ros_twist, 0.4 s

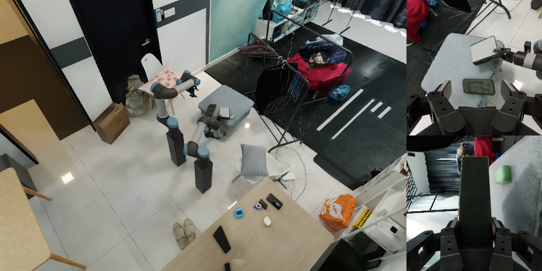R 649 160 472, 99 11 0, 0 0 -100, 42. L 443 365 870, 63 -29 -72, -74 -52 -43, 70. Camera -817 -1176 2728, 39 45 -80, 75 -66 0

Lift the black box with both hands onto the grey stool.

right_twist: {linear: {x: -0.030, y: 0.041, z: -0.021}, angular: {x: 0.00, y: -0.01, z: 0.06}}
right_gripper: {position: 0.002}
left_twist: {linear: {x: 0.000, y: 0.000, z: 0.000}, angular: {x: 0.00, y: 0.00, z: 0.00}}
left_gripper: {position: 0.070}
